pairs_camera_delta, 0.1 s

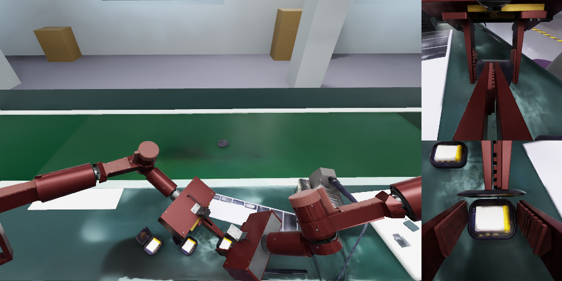R 42 297 580, -55 38 75, 53 -53 66, 49. L 23 267 576, 76 65 -7, -53 54 -65, 0. Base. Camera 612, 0 -78 -63

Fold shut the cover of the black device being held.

R: position x=+0 y=+0 z=+0 rotation rx=-0.1 ry=+0.0 rz=+0.0 grip=-43 | L: position x=+3 y=+3 z=-1 rotation rx=+0.0 ry=+0.1 rz=+0.0 | base forward=+0 left=+0 turn_left=+0.0
